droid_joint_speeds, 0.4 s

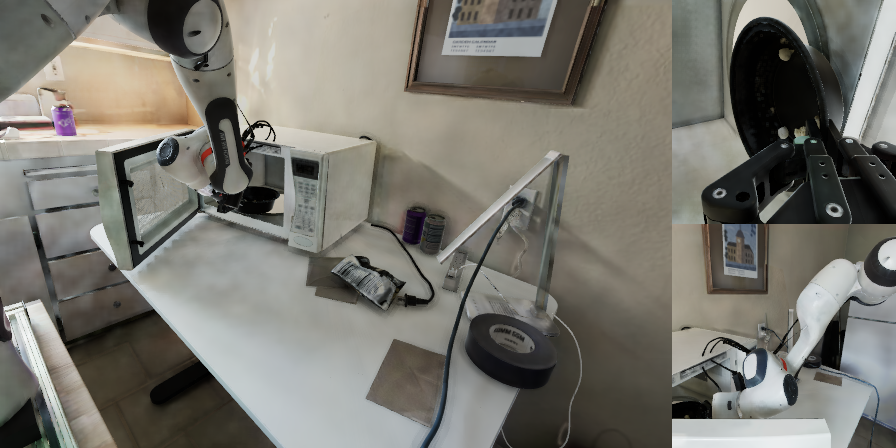R joints 0 45 33 -106 -151 153 43, 627 396 109, 74 35 -57, -52 -24 -82, 9. Camera 75 -511 461, 70 61 -37, 68 -73 8

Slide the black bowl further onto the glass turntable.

[0.06, 0.07, -0.05, 0.23, 0.19, 0.12, -0.18, 1.00]
